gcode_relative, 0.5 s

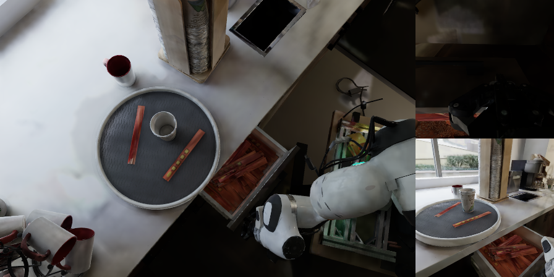R 376 241 -88, 31 -14 -94, 43 90 1, 0. Camera 524 262 1131, 6 -23 -97, -97 -26 0

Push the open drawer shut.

G91 G1 X58.4 Y-28.1 Z-0.3 A-2.2 B-4.4 C0.3 S0.0
